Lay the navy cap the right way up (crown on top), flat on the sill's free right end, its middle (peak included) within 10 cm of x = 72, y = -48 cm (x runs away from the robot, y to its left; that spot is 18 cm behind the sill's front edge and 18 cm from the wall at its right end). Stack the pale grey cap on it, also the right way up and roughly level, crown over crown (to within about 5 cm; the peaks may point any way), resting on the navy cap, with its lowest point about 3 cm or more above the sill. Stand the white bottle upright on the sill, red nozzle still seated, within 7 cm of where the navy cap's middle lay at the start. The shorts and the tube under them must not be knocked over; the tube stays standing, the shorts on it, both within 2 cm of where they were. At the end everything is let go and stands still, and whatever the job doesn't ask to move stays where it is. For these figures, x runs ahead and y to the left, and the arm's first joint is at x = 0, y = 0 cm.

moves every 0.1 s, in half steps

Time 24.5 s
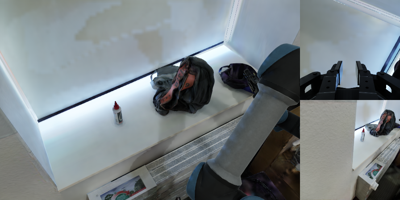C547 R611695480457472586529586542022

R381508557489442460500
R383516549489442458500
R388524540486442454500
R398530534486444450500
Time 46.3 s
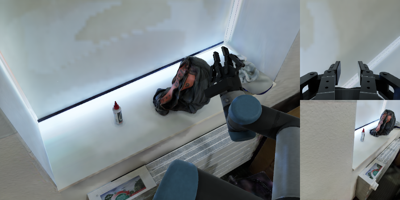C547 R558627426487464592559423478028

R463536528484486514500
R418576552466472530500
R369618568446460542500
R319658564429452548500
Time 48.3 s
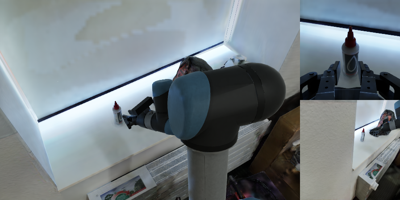C547 R470706420435550557566500575034

R484524517498500499540
R484524517500500500532
R483524518500500500520
R482524517500500500508
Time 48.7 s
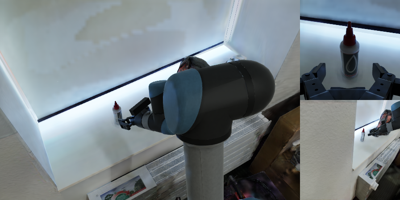C547 R467710423435550557566500575072

R485518515
R484516514
R482512517
R475514521
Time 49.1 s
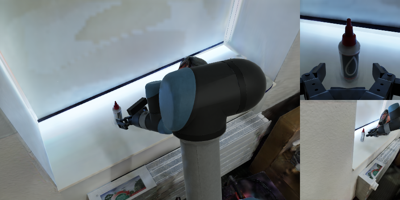C547 R464713426435550557566500575072

R475514521
R475514521
R477514522
R478512520
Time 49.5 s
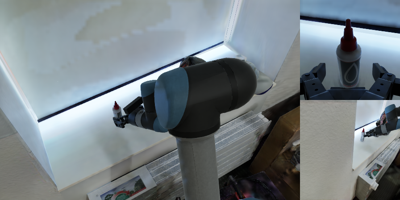C547 R460716430435550557566500575072

R479512518
R485508510
R487506511
R487506511
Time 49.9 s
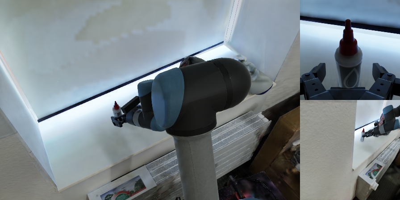C547 R458717432435550557566500575072

R484506512
R490504506500500500460
R496502503500500500460
R499502502500500500460
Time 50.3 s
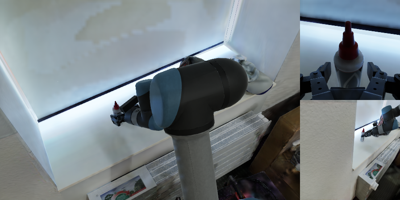C547 R456718433435550557566500575049

R499502502500500500460
R499500502500500500460
R499500502500500500461
R500500500500500500461
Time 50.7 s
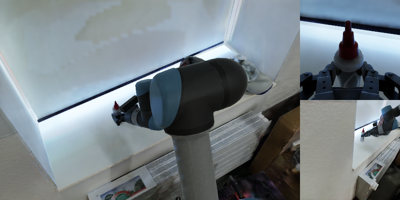C547 R456718433435550557566500575038

R500500500500500500461
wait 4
R501490498
R502478496
R504466497
R504462497
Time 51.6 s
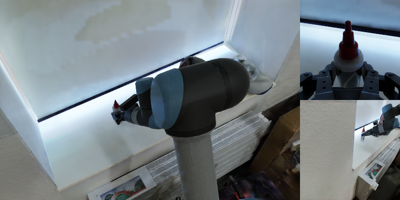C547 R456714433435551556566501575038

R503462499
R502472501
R501484503
R501492503
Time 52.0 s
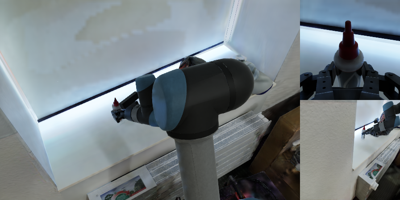C547 R457711432435551556566501575038

R501492503
R501492503
R501492503
R499494502
hold
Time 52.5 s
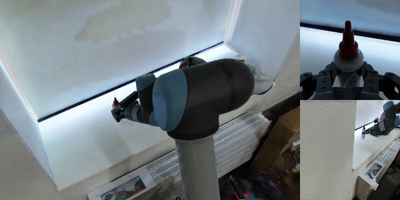C547 R457710432435550557566500575038

hold
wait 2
R481502476500496500490
R432504414500488500490
R379508336500476500490
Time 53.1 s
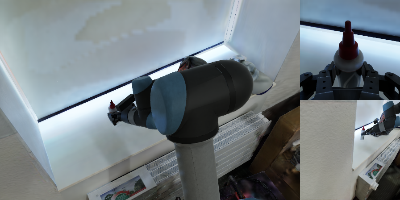C547 R450711424432550554562500578038

R356510281500470500490
R373510278500470500490
R420508335500478500490
R465506418500490500490
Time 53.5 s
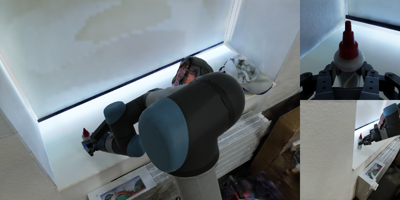C547 R430712390424550542549500587038

R493504476
hold
R500502496
R501502498
R501504498
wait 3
R498512499
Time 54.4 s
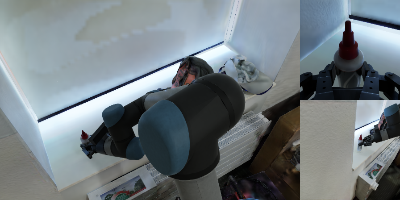C547 R429712389424550542549500587038

R497532501
R495540502
R497528501
R498510499
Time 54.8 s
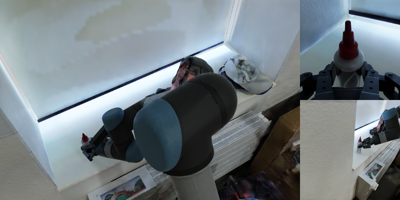C547 R429717389424550542549500587038

hold
hold
hold
R500500500500500500529
R502500501500500500529
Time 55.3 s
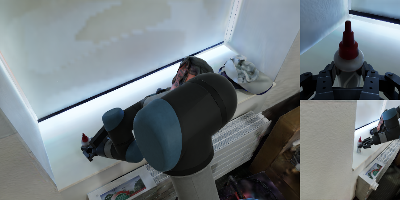C547 R429717389424550542549500587042

R503498499500500500529
R505498498500500500523
R513490493500500500511
R522486489
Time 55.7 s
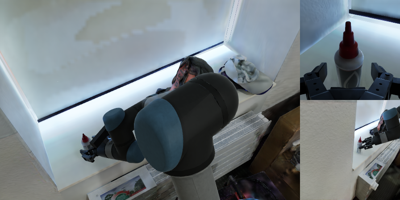C547 R430716388424550542549500587068

R527480487
R527482487
R527480487
R527480487
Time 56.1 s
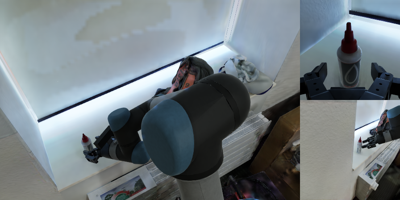C547 R435714386424550542549500587068

R527480487
R518486492
R515484492
R513478493
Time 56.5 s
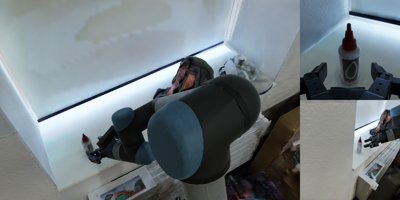C547 R438711384424550542549500587068

R518470492
R517468493
R518468492
R517468493
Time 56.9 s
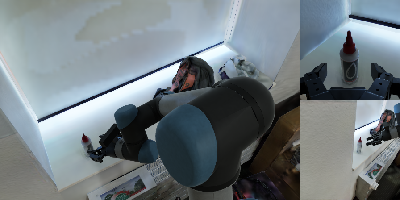C547 R441706382424550542549500587068

R518470492
R517470493
R512480495
R505490498
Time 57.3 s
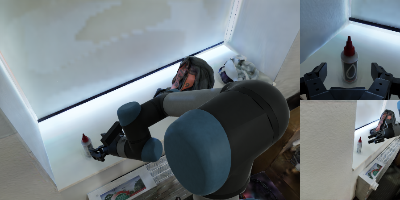C547 R443702381424550542549500587068

hold
hold
hold
hold
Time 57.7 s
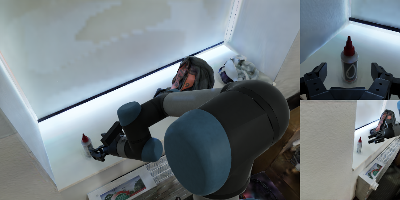C547 R443702381424550542549500587068

hold
hold
hold
hold
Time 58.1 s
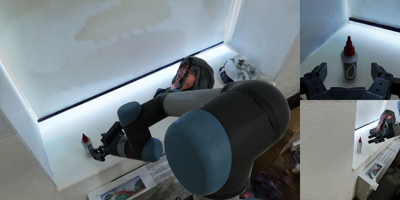C547 R443702381424550542549500587068

hold
hold
hold
hold
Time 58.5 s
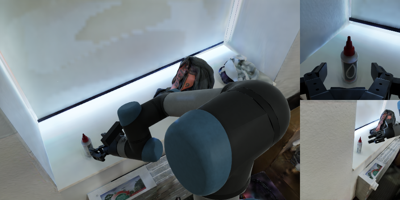C547 R443702381424550542549500587068

done
